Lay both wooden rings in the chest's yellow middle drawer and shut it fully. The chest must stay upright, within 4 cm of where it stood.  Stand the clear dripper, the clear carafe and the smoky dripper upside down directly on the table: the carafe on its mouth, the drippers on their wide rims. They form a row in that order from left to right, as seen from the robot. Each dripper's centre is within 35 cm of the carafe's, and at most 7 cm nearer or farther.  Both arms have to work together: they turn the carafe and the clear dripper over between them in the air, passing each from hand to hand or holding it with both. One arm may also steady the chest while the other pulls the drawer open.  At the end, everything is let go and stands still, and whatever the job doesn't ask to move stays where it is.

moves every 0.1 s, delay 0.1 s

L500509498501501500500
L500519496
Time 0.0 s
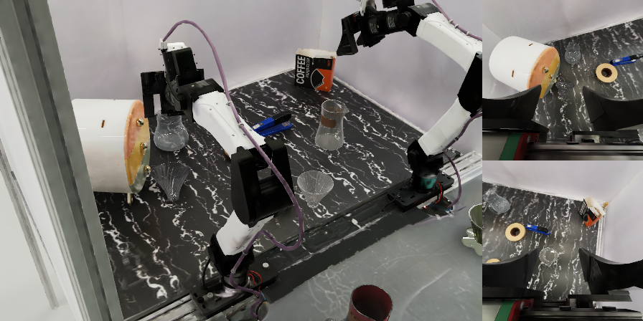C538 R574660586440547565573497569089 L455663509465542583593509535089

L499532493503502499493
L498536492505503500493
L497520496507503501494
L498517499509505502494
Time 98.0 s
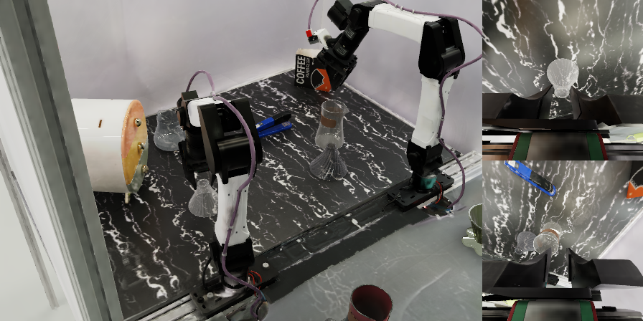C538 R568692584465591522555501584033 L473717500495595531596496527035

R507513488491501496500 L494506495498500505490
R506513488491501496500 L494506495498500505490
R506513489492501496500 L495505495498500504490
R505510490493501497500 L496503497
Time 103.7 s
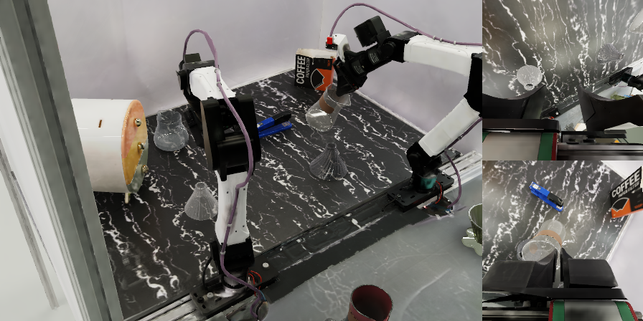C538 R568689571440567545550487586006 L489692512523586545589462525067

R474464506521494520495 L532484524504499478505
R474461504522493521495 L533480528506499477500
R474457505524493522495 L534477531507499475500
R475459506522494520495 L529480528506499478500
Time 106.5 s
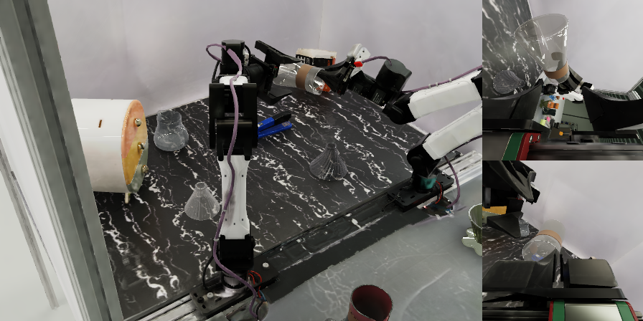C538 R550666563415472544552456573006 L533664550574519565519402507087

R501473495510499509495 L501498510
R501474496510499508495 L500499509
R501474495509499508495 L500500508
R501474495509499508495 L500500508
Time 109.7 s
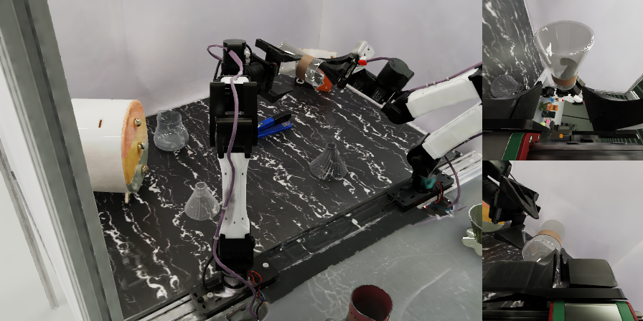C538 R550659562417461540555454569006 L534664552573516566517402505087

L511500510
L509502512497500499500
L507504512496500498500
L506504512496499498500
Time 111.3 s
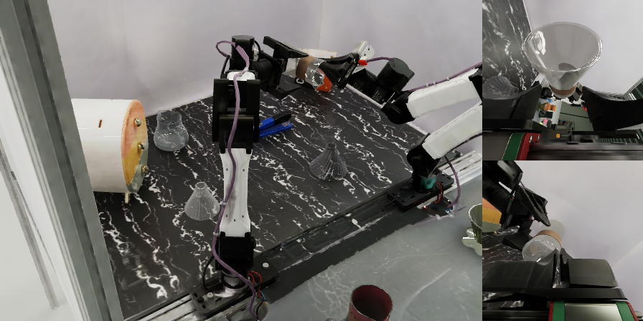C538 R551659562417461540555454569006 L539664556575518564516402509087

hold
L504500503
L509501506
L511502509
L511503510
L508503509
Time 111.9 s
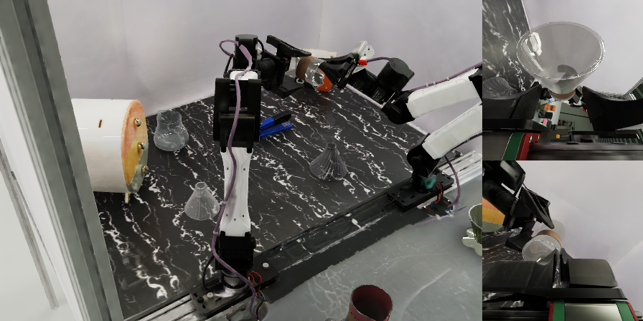C538 R551659562417461540555454569006 L542664558575517563516402509087

L504501506
L503500505
L504500506
L506500507
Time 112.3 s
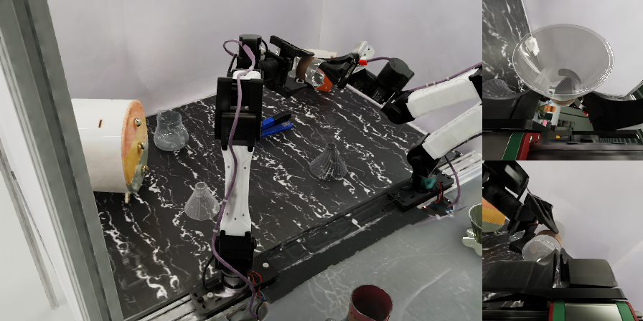C538 R551659562417461540555454569006 L544665560575518563516402509087

L506502507
L504502504
L501501503
hold
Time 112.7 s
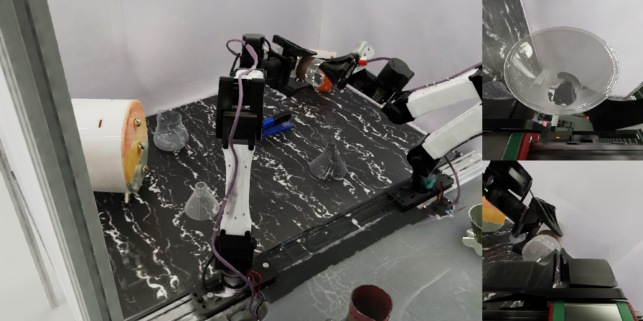C538 R551659562417461540555454569006 L546665561575518563516402509087

hold
L499499501501499500460
L499500501501499500460
L499500501501499500460
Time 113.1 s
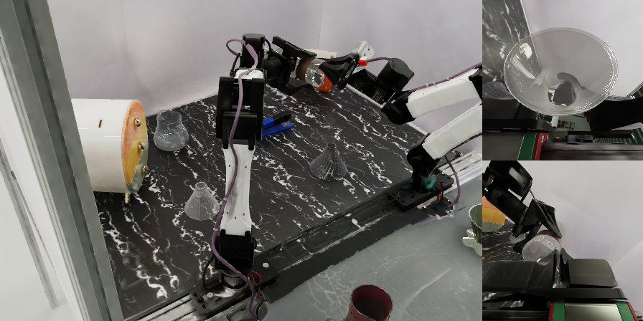C538 R551659562417461540555454569006 L546665562575518564516402509073

L499499500501500499460
L500500500501500499460
L500500500501500499460
hold
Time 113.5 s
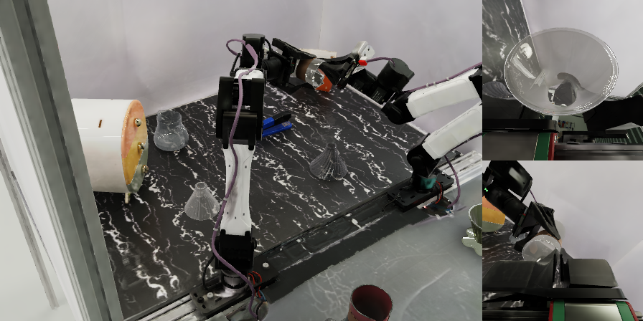C538 R551659562417461540555454569006 L546665562575518564516402509069

hold
hold
hold
hold
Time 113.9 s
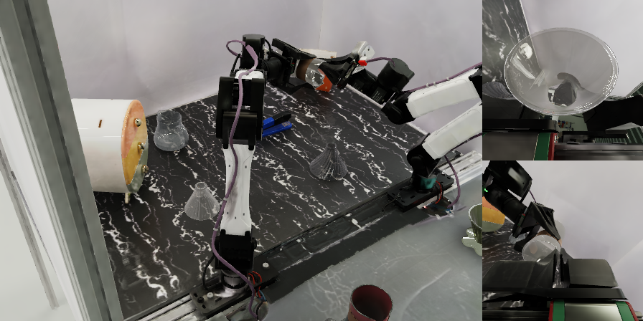C538 R551659562417461540555453569006 L546665562575517564515401509069

hold
hold
R499500500499500500525
R500500500499500500525
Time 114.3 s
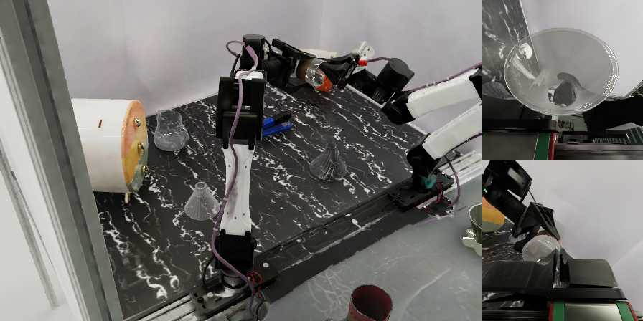C538 R551659562417461540555453569007 L546665562575517564514401509069

R504501497499500500522
R508505495
R513509490498500497500 L500497498
R517512487498500496500 L500498498
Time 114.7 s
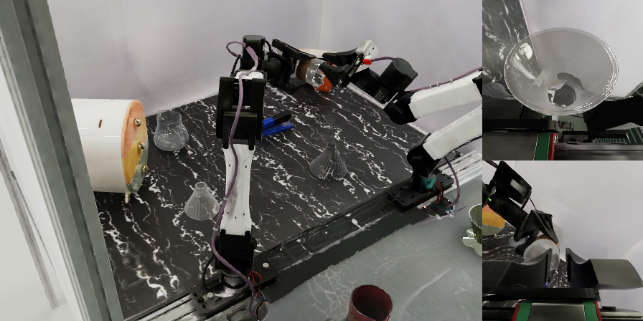C538 R553656560418458539556454569030 L546666562575516564514401509069

R518512486498500496500 L500499498
R517512488497500495500
R512504491496500494500 L497504495503500504490
R506498493494499492500 L495509492506501507490
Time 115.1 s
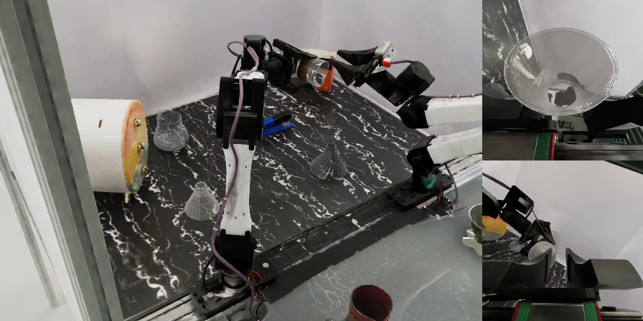C538 R562650553421450536560455566030 L547666562575516564514401508069

R499502498493499490500 L495509491506501507490
R497489499494499492500 L493506488511501510490
R497483498495498493500 L491501486515501511490
R497482498495498494500 L489498485517501512490
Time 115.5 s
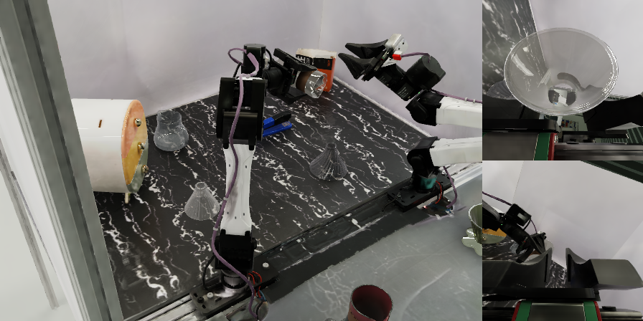C538 R565643551421450536559455567030 L546675559575522563522403507069

R496491498496498494500 L487497483522502514490
R495504501496499493500 L484497482527502517490
R492514504495500492500 L483501480529502519490
R493514504495500493500 L482503480530502520490
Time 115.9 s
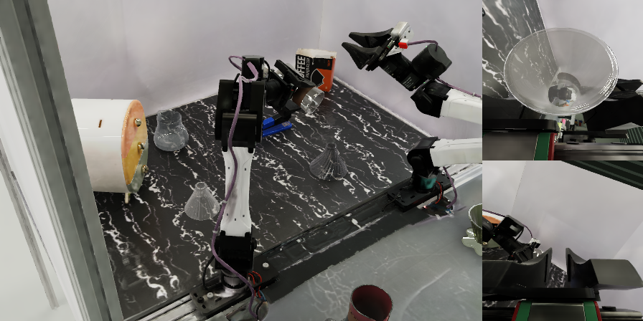C538 R566637549421450535559456568030 L544683553574525563535407496069

R494511503496500494500 L483504482531503520490
R494509502497499494500 L482505483531503521490
R495507501498499495500 L482505484531503521490
R496505501499500497500 L482506484531503521490
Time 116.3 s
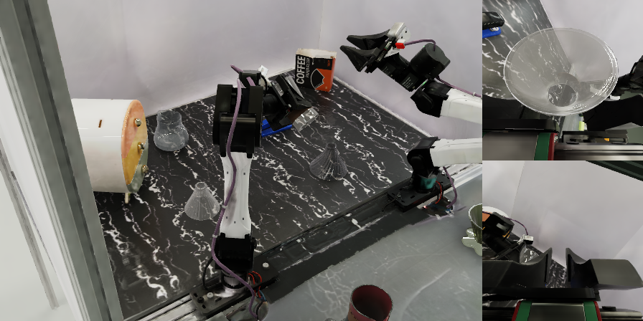C538 R565639550419454537557455569030 L540691546571527565552418477069

R497504501 L483505484532503521490
R497503501 L483506485532503521490
R498502501 L483506486531503522490
R499501502 L482506488531503522490
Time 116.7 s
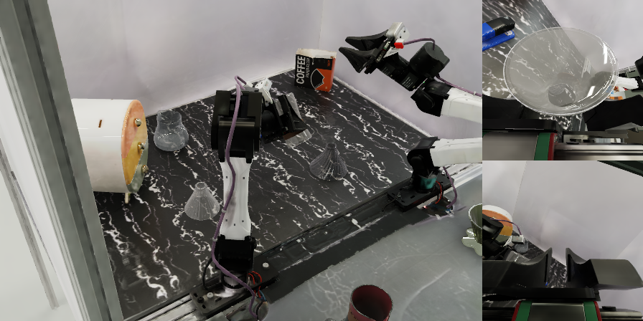C538 R564640549418456536555455570030 L536700538569527567565436459069

R501500502 L482506488532503521490
R501499502 L482507488532503521490
R501499501 L483508488531502521490
L484506489531502521490
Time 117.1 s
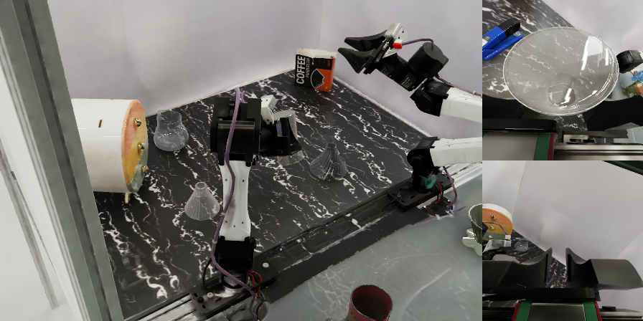C538 R563640550418456536555454570030 L532710531567527569573459445069

L484504492530502520490
L485503494530502518490
L488504500525502513490
L491508505519501509490
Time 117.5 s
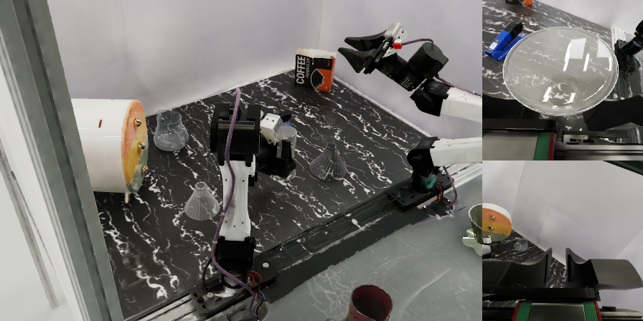C538 R564640550418456537556454569030 L528717525565525572576485437069

L493511507512500505490
L495503507509499503490
L496500506508499501490
L496499506507499500490
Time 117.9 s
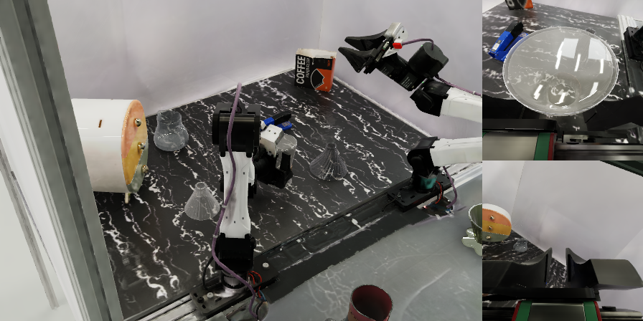C538 R564640550418456537556454569030 L527722525564523573576495435069

L497503505505499500490
L497506503503499500490
L497504503503499500490
L497503504504499500490
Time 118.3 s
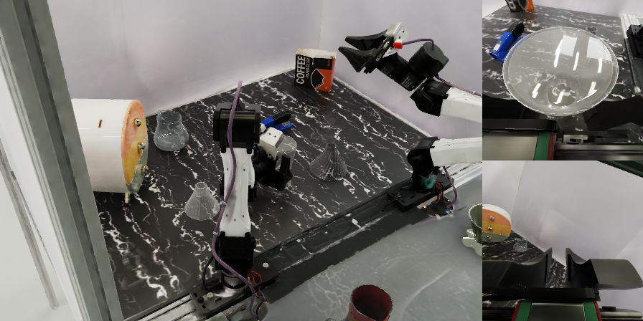C538 R564640550418455537556454569030 L527724525564521574576497435069

L497505503503499499490
L497503503
L497503502
L497503500
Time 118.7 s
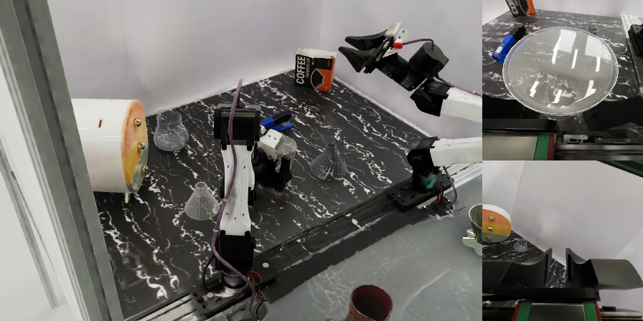C538 R564640550418455537556454569030 L527725526564518574576500435069

L497504500
L497504500
L497504500
L498504499
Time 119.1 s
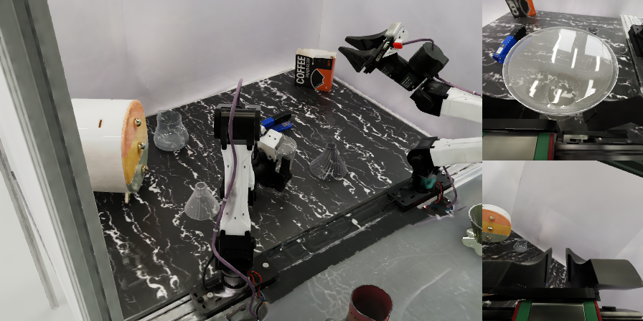C538 R564640550418455537556454569030 L527725527564518575576501435069

L498504499
L499504499
L499504498
L500504498
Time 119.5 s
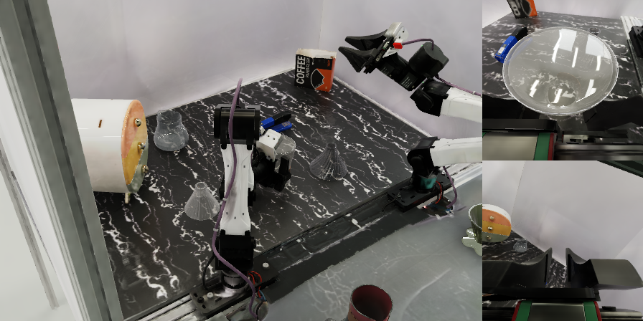C538 R564640550418455537556454569030 L526725527564517575576500435069

L500504498
L501504498
L501504498
L500504498
L500504498
L500504498
L500503498
L500503498
L500503498
L500503498
L500503498
L500503498
L500503498
L500503498
L500503498499500500521
L500503498499500500521
L500503499499500500520
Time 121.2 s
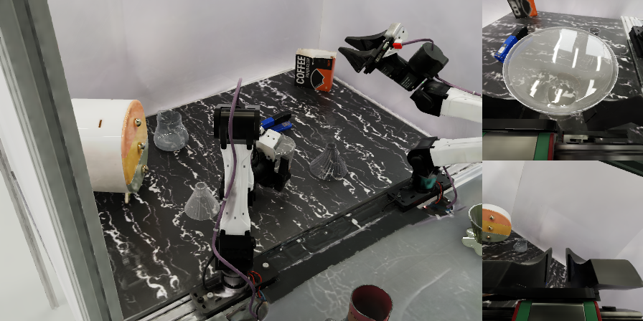C538 R564640550418455537556454569030 L526726526564519575576499435077

L501494504
L495484500507500500500
L488481493507500500500
L482479485507501500500
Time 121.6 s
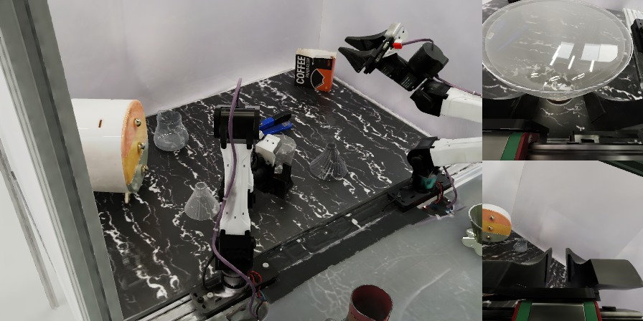C538 R564640550418455537556454569030 L525730524563524574577495436088

L480475481508502500500
L483471482510503501500
L486473480509504501500
L488468481509505500500
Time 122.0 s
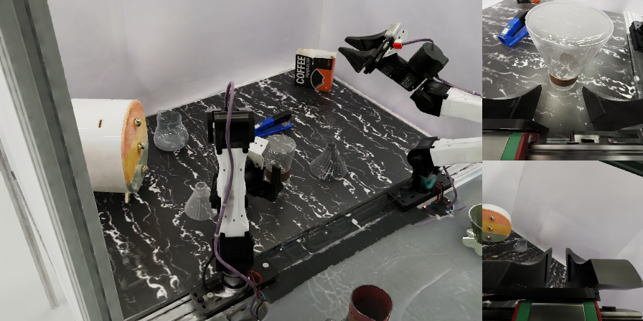C538 R564640550418455537556454569030 L517726518561522576579495438088

L489463482509506499500
L489457484509506498500
L491455484509507498500
L492455481507507497500
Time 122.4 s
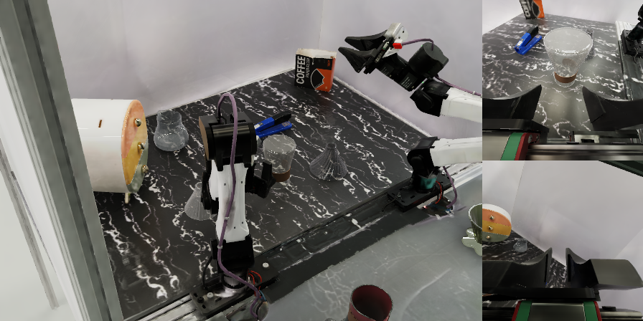C538 R564640550418455537556454569030 L512715513562515577578499438088

L493455479505507495500
L498470484502506496500
L503484489500506496500
L506497495498505497500
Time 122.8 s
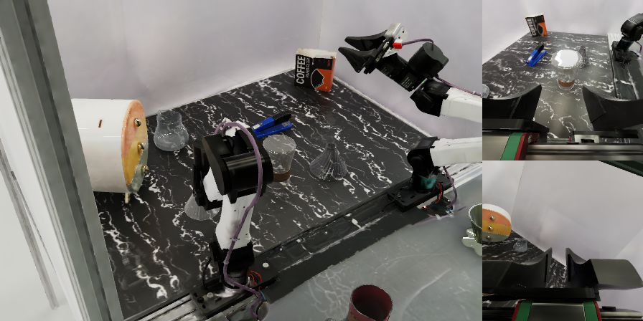C538 R564640550418455537556454569030 L508702509564507576576503435088

L504499499498503498500
L502497500
L501495501
L500494502
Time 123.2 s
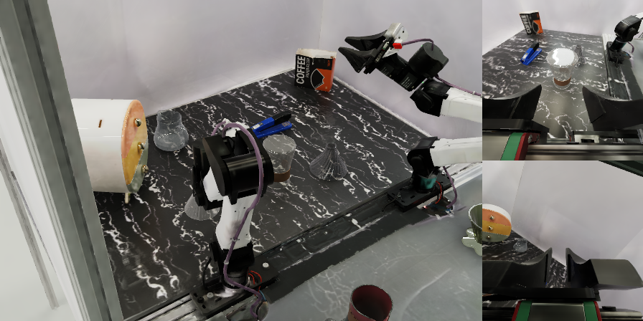C538 R564640550418455537556454569030 L509703507567508574575498433088

L500494502
L500494502
L500496502
L500497501
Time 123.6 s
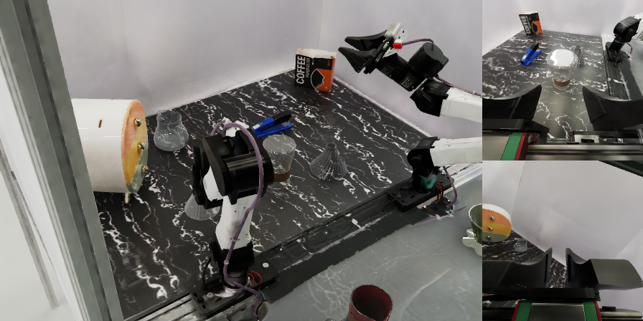C538 R564640550418455537556454569030 L509703508567508574574498433088

L500497501
hold
hold
hold
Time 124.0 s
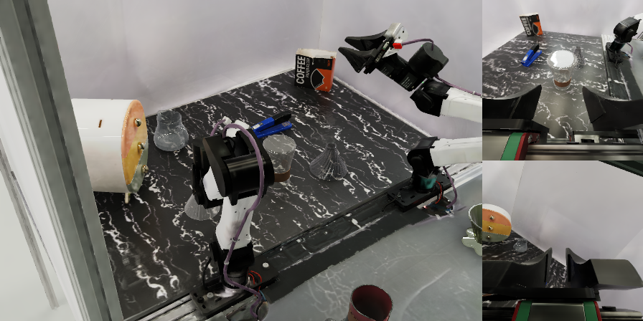C538 R564640550418455537556454569030 L509702508567507574574499433088

hold
hold
hold
hold
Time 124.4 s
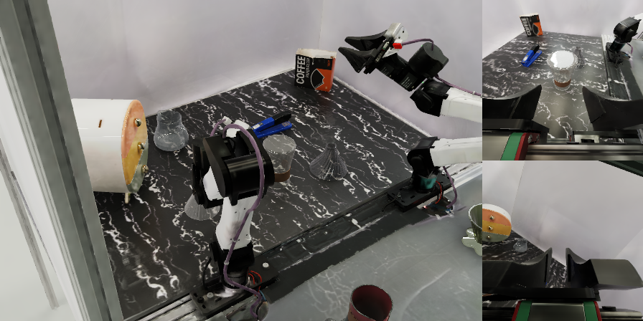C538 R564640550418455537556454569030 L509702508567507574574499433088

hold
hold
hold
hold
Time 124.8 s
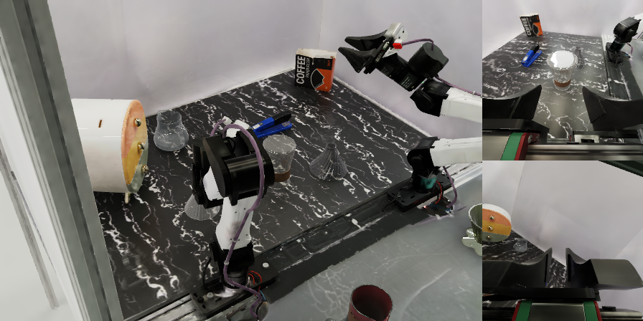C538 R564640550418455537556454569030 L509702508567507574574499433088

hold
hold
hold
hold
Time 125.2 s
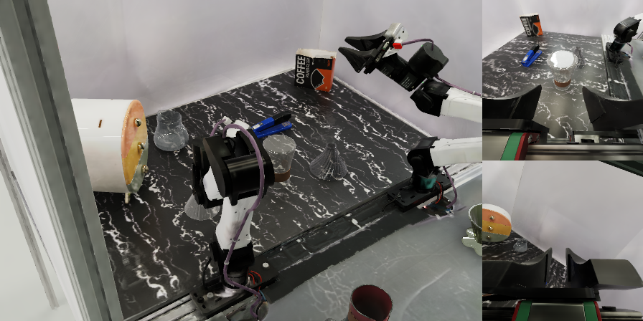C538 R564640550418455537556454569030 L509702508567507574574499433088

done
